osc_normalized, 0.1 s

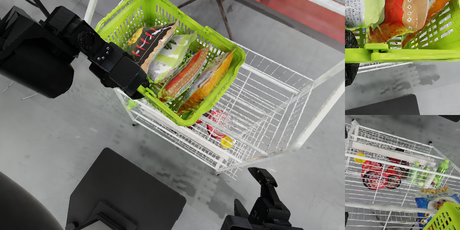R 288 -326 97, 41 42 -81, 83 19 52, 97. L 345 23 186, 14 -35 -93, -96 18 -21, 7. Camera 191 -163 749, 24 15 -96, 52 -85 0

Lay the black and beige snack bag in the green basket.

[0.000, -0.006, 0.001, 0.000, 0.000, 0.000, -1.00, 0.073, -0.015, -0.004, -0.002, 0.001, 0.049, 1.00]
